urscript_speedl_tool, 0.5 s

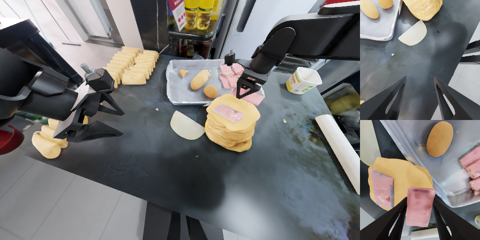R 231 272 279, -4 100 -4, 58 6 81, 52. L -157 226 122, 47 88 11, 21 0 -98, 59. Base. Camera 395, 0 87 50, 100 0 0

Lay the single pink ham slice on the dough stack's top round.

speedl(in_tool([-0.006, -0.016, 0.047, 0.01, -0.03, 0.03]), a=5) # right
rq_move(133) # right
speedl(in_tool([-0.218, 0.015, -0.113, 0.33, 0.22, -0.51]), a=5) # left
rq_move(104) # left
set_base([0.000, 0.000, 0.004])
